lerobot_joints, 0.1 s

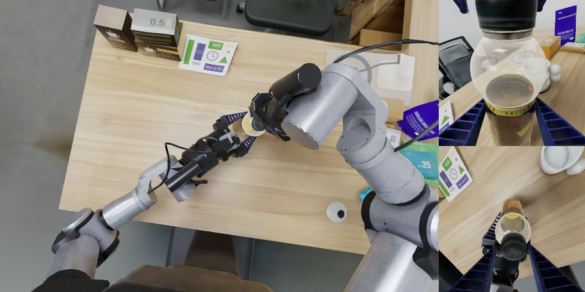R joints -82 -48 45 -92 -84 96 3, 428 -88 264, 15 15 -98, -53 -82 -21, 50. L joints -20 24 -41 -102 7 15 85, 445 -75 154, 69 -71 -16, -73 -66 -21, 67. Camera 282 1 908, 10 1 -99, 15 -99 0
{"right_j1.pos": -81.7, "right_j2.pos": -48.0, "right_j3.pos": 45.0, "right_j4.pos": -91.7, "right_j5.pos": -83.9, "right_j6.pos": 96.2, "right_j7.pos": 2.7, "right_grip.pos": 49, "left_j1.pos": -20.0, "left_j2.pos": 23.6, "left_j3.pos": -40.7, "left_j4.pos": -101.6, "left_j5.pos": 6.6, "left_j6.pos": 14.5, "left_j7.pos": 85.1, "left_grip.pos": 65}

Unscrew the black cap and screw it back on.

{"right_j1.pos": -81.7, "right_j2.pos": -48.0, "right_j3.pos": 45.1, "right_j4.pos": -92.1, "right_j5.pos": -83.7, "right_j6.pos": 96.1, "right_j7.pos": 3.0, "right_grip.pos": 8, "left_j1.pos": -19.9, "left_j2.pos": 23.5, "left_j3.pos": -40.7, "left_j4.pos": -101.6, "left_j5.pos": 6.6, "left_j6.pos": 14.6, "left_j7.pos": 85.2, "left_grip.pos": 26}
